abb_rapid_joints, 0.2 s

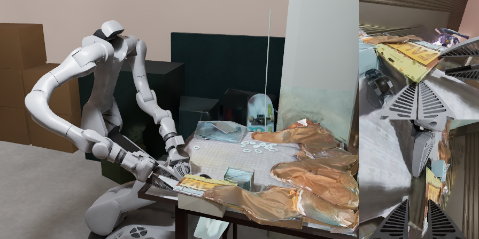R joints -119 -52 16 -111 -43 6 3, 478 -373 57, 87 21 -46, 44 13 89, 46. L joints 60 -1 48 -86 -6 32 -2, 508 -291 25, 57 -67 -47, -77 -64 0, 0. Camera 976 -1663 851, -33 88 -34, 94 35 0
T_ROB_R: MoveAbsJ [-119.2,-51.8,16.4,-110.8,-42.9,5.5,3.4], vmax, fine, tool0;
T_ROB_R: g_MoveTo 45.9;
T_ROB_L: MoveAbsJ [60.3,-1.4,48.4,-86.0,-5.5,31.6,-1.9], vmax, fine, tool0;
T_ROB_L: g_MoveTo 0.0;

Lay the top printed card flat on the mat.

T_ROB_R: MoveAbsJ [-113.3,-47.1,8.9,-101.4,-48.5,8.6,-14.2], vmax, fine, tool0;
T_ROB_R: g_MoveTo 31.1;
